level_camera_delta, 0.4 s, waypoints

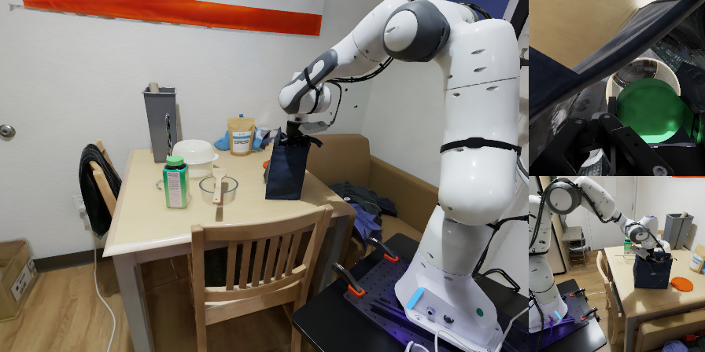R 134 381 1007, -4 100 5, -75 0 -66, 59. Camera 537, 3 42 91, 100 -7 0

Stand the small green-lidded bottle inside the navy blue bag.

R481499502500500500460
